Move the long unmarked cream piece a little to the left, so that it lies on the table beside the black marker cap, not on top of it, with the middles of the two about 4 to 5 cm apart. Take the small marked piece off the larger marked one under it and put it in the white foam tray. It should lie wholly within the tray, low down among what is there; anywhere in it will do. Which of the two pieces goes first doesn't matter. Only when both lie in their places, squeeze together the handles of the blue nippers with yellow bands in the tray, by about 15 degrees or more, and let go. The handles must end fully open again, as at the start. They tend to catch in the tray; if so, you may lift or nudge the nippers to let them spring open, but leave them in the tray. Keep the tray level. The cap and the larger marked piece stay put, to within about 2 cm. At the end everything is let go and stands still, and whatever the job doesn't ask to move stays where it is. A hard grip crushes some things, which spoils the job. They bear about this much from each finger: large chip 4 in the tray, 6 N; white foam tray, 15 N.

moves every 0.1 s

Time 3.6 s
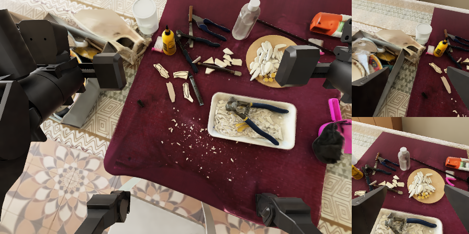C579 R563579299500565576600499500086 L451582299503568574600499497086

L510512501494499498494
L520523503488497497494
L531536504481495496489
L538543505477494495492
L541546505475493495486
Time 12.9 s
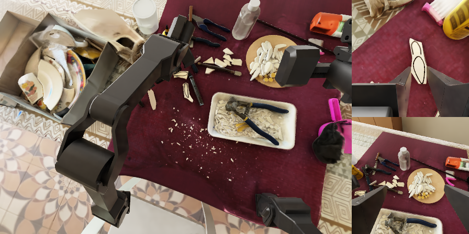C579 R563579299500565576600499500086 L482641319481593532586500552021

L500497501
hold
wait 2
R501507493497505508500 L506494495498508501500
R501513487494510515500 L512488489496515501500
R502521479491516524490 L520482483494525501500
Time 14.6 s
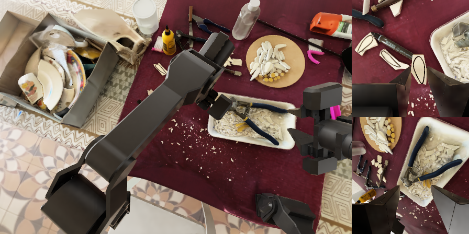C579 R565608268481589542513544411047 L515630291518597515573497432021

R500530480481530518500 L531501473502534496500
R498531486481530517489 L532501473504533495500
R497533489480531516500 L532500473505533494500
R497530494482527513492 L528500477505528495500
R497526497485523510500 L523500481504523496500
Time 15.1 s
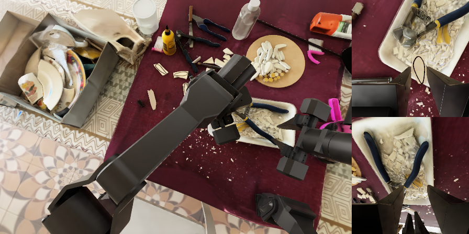C579 R564623262474593524458511410033 L529630278533594506527497404021

R497519500490515506500 L516500487504516497500
R497515500492511504500 L511501490503512497500
R499507500496506502500 L505500495502506498500
R500502500 L502499499
hold
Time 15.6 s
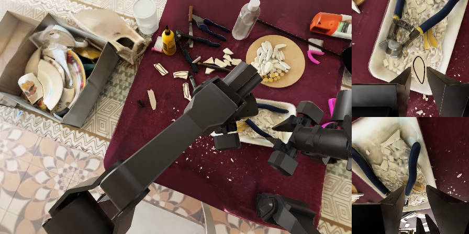C579 R563628262472594519446501416031 L533631275537593504513499401021

hold
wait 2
L501506502
L502513503
L502519504
L502522503
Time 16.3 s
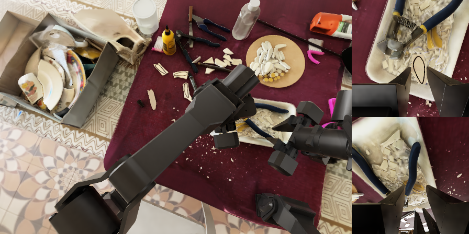C579 R563628262472594519446501416031 L534636276537593504513499401021

L501518502
L500514501
L500508500
L500506500
L500503500499499500514
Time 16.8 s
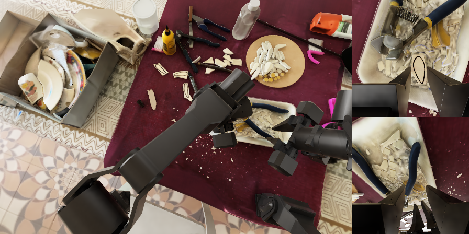C579 R563628262472594519446501416031 L534641276537593504513499401023

L500501500499500500513
L500500500500500500507
hold
hold
hold
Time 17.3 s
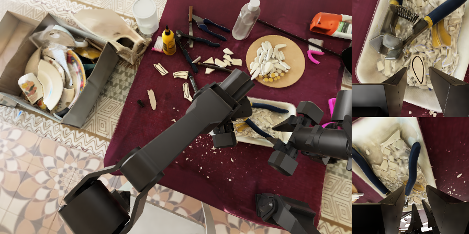C579 R563628262472594519446501416031 L534641276537593504513499401032

hold
R500506500 L499493500
R500512501 L499485499
R500519502 L500476500500508501511
R500522503 L500471500500515501511
R499520502 L506474503501521501520
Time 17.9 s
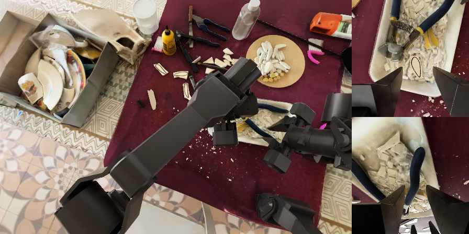C579 R563635263472594520446502416031 L534631276537593499500499400048

R499516501 L510480506501523500513
R500511501 L518490511501524500521
R500507501 L524496514500525499512
R500503500500500500475 L523500513500521499517
R500501500500500500475 L520501511500517499508
